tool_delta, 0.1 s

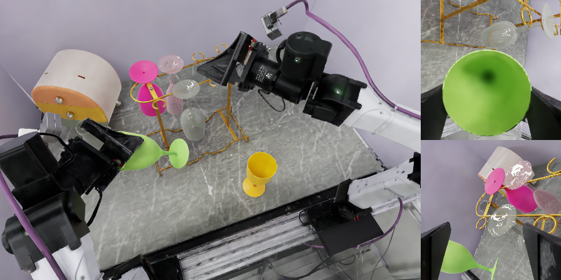R 9 413 429, -79 7 60, 47 70 54, 91. L -178 485 263, 19 48 86, 61 -74 28, 82. Camera 833, 0 86 51, 100 0 0

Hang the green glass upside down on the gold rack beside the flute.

R518497488499513531501 L493545489479499477460
